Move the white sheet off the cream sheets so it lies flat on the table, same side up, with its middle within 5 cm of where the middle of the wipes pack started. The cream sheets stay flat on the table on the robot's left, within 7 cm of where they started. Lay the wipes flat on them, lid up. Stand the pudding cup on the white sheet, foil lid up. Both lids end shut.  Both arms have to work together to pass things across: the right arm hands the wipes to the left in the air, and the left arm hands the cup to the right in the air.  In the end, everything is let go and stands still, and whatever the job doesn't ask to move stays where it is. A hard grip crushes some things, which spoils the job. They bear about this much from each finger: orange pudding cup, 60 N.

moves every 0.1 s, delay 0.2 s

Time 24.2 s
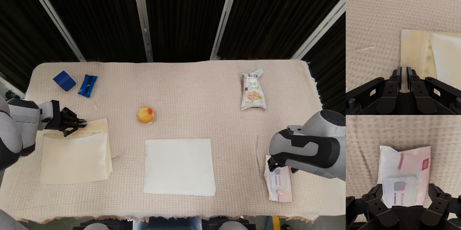C568 R608709276499595469600500496077e573554237 L402714325558579517527501404009e416570262

R499497500 L502501499
R500498500 L502501499
L502501499
L502501499
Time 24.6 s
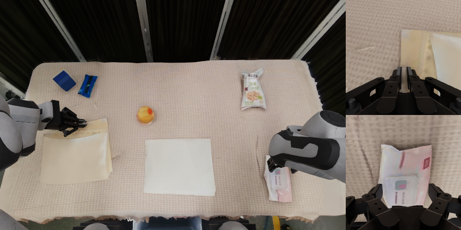C568 R607708275499595470600500496077e572553236 L402714325558579517527501404009e416570262

L502501499
L502501499
R500502500 L506501499499504500491
R499504500 L509501498499507500491
R497508501 L518500497499514499491
